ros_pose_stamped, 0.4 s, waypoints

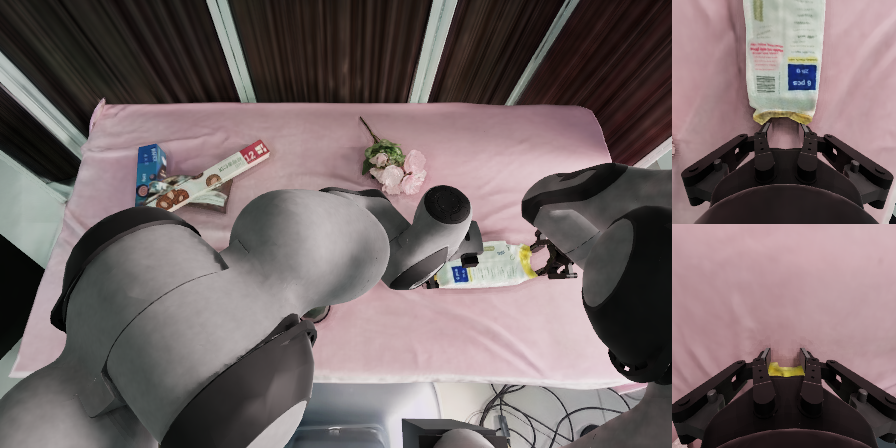R 415 -466 22, -1 10 -99, -100 -8 0, 45. L 393 -199 27, 1 -8 -100, -100 -7 0, 45. Camera 136 -18 855, 41 2 -91, 1 -100 -2
right_pose: {position: {x: 0.4153, y: -0.4658, z: 0.0218}, orientation: {x: -0.734, y: 0.677, z: 0.039, w: 0.033}}
right_gripper: {position: 0.0447}
left_pose: {position: {x: 0.3933, y: -0.1985, z: 0.0273}, orientation: {x: 0.732, y: -0.680, z: 0.031, w: 0.028}}
left_gripper: {position: 0.0445}

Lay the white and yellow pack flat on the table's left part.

right_pose: {position: {x: 0.4157, y: -0.4476, z: 0.0228}, orientation: {x: -0.730, y: 0.682, z: 0.034, w: 0.030}}
right_gripper: {position: 0.0450}
left_pose: {position: {x: 0.3998, y: -0.2199, z: 0.0241}, orientation: {x: 0.732, y: -0.680, z: 0.031, w: 0.029}}
left_gripper: {position: 0.0450}
